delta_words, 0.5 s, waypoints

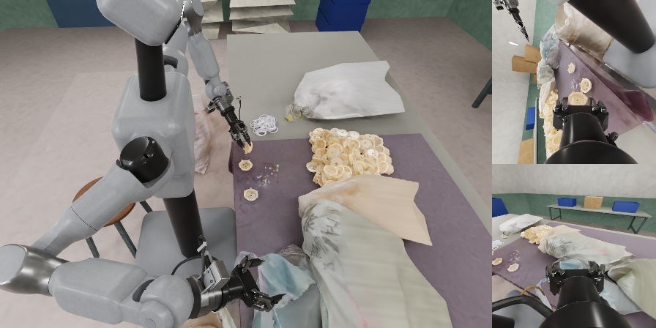R 73 737 286, 74 56 37, 46 -2 -89, 88. L 5 918 940, 47 52 -71, -41 84 35, 59. Camera 991, 0 74 67, 100 0 0

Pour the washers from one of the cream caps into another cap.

L right 1 down 7 away 17 tipnear 10 ccw 12 tipleft 16 close 10
